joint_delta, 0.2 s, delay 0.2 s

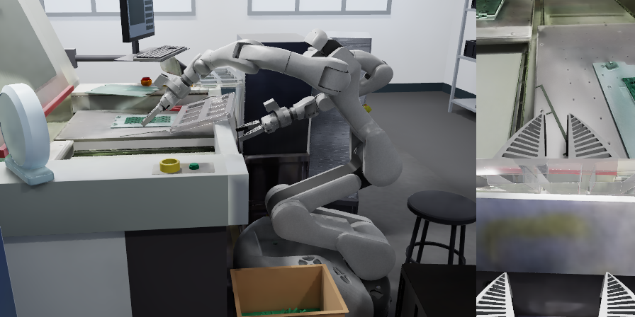R joints -141 4 8 -159 5 1 7, 291 -259 -34, 94 1 -35, 2 -100 3, 119. L joints -58 -12 115 -61 -158 8 59, 695 -185 55, 71 -6 -70, -7 -100 1, 28. Camera 501 1786 599, -9 -93 -34, -100 10 0

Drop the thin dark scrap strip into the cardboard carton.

L527469513530512490494501
